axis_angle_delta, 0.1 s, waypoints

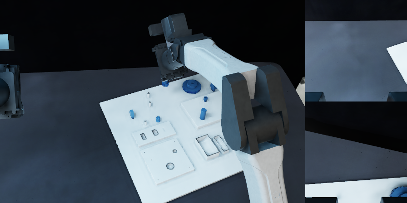R 566 -113 89, 66 17 -73, 24 -97 0, 12. L 340 244 227, 74 -3 -67, -3 -100 1, 23. Camera -119 3 709, 69 -8 -72, -10 -99 1

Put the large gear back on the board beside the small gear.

right position: -1.1 -4.5 -0.6; rotation: 0.31 0.07 -0.95 0.4; gripper: 0.0
left position: 0.0 0.0 0.0; rotation: 0.13 0.39 0.91 0.5
